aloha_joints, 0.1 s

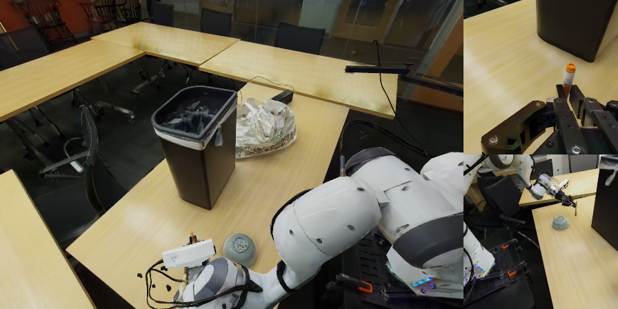R joints 25 54 2 -85 -76 113 -47, 718 132 88, 47 -75 -46, -85 -53 0, 9. Camera 490 424 838, 20 -68 -70, -96 -27 -1
[0.435, 0.948, 0.035, -1.480, -1.321, 1.971, -0.824, 0.11]

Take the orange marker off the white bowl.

[0.437, 0.948, 0.033, -1.480, -1.321, 1.971, -0.824, 0.06]
